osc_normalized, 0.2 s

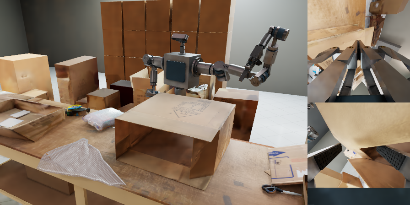R 248 340 167, 28 96 -8, 60 -24 -76, 92. L 362 687 524, 65 -15 -74, 76 17 63, 0. Camera 1701 1195 862, -70 -63 -34, -67 74 0

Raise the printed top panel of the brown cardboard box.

[-0.016, 0.026, 0.069, 0.039, -0.009, 0.027, -0.97, 0.000, 0.000, 0.000, 0.000, 0.000, 0.000, 1.00]
